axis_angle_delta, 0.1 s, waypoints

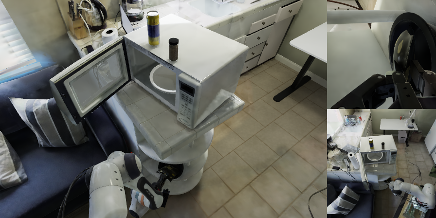R 525 -165 -472, 76 -55 -36, -29 21 -93, 18. Camera -57 -133 864, 66 -2 -75, -3 -100 -1

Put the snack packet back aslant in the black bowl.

position: 0.7 0.7 -2.5; rotation: -0.96 0.10 0.27 1.1; gripper: 1.8
